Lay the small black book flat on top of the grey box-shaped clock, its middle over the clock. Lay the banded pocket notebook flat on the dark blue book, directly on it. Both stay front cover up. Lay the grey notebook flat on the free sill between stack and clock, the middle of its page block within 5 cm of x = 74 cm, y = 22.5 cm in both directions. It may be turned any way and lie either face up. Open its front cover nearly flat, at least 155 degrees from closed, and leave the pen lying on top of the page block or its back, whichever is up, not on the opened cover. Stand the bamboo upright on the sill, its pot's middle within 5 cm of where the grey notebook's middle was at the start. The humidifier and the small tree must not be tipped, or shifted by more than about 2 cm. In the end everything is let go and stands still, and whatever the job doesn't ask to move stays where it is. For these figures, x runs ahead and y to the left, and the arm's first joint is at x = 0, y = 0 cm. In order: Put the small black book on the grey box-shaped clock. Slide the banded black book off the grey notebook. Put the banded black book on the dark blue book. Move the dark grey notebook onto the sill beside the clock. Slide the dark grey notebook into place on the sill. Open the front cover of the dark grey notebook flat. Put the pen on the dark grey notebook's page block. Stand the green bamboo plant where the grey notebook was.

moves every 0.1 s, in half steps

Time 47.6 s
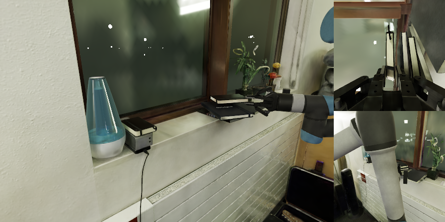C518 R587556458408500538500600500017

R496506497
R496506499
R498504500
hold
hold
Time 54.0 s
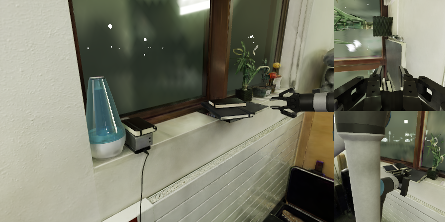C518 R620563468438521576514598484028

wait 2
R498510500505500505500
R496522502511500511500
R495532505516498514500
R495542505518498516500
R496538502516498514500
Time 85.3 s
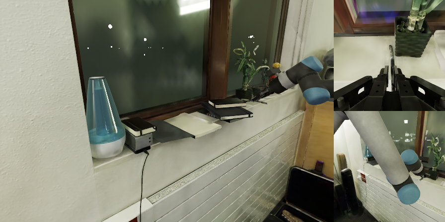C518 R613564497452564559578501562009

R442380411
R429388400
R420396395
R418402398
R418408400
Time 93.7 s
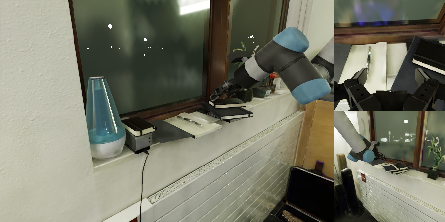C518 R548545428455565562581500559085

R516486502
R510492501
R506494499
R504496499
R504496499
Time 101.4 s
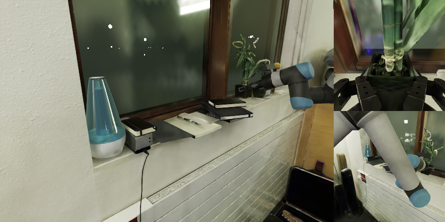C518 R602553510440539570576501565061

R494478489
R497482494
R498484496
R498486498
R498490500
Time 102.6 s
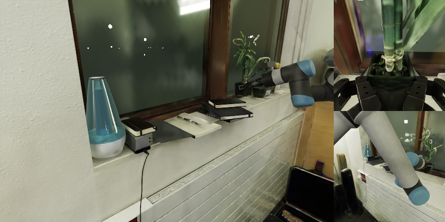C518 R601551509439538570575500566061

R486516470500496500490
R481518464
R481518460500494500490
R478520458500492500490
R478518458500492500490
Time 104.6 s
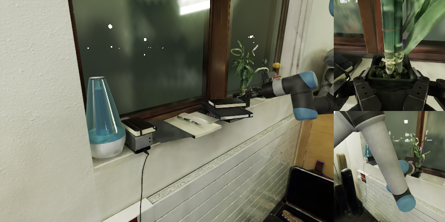C518 R594561494434538565570500572074

R500510500500500500519
R502510502
R502508502
R502506502
R500502500
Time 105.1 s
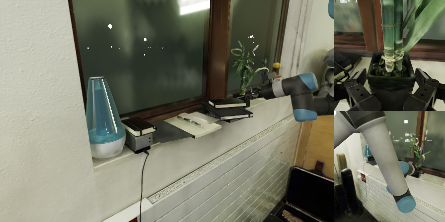C518 R594562494434538565570500572085

hold
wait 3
R518480482
R538464463
R566438435
R588416414
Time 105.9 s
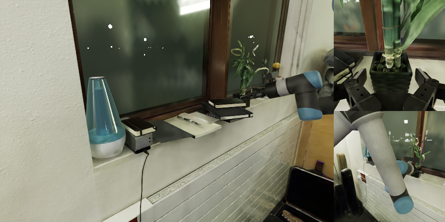C518 R598559490434538565570500571085

R600406402
R605400396
R584418415
R562438435
R537460459
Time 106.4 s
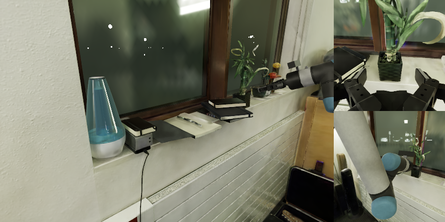C518 R611547477434538565570500571085

R521476477
R510486487
R505492493
R501494496
R502496498
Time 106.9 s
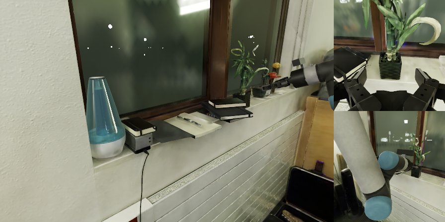C518 R613545475434538565570500571085

hold
hold
hold
hold
hold
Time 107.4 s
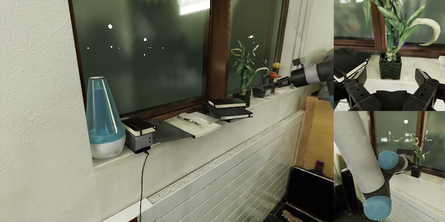C518 R613545475434538565570500572085

hold
hold
hold
hold
hold
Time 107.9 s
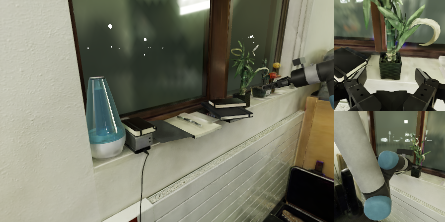C518 R613545475434538565570500572085

hold
hold
hold
hold
hold
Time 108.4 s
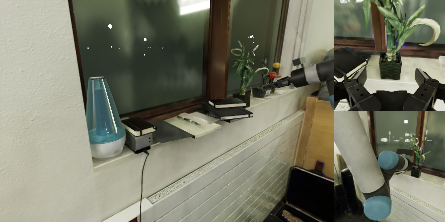C518 R613545475434538565570500572085

done
